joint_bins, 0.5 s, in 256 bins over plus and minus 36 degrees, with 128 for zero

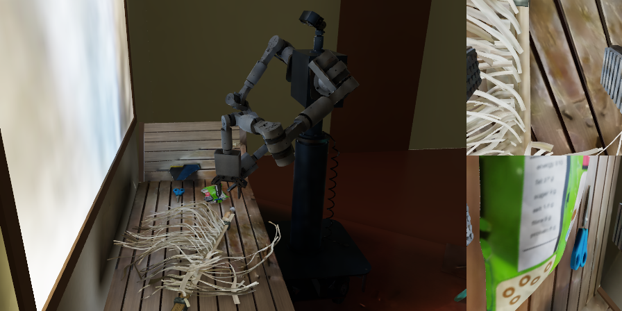R joints -53 98 -11 -81 -25 81 30, 369 -98 66, 79 23 -57, 57 8 82, 78. L joints 38 56 -28 -104 -72 75 38, 371 297 199, -6 -16 -99, -94 34 0, 71. Camera 509 1777 909, -10 -93 -34, -99 10 0

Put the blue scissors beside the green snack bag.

138 100 144 71 147 138 120 248 128 128 128 128 128 128 128 222
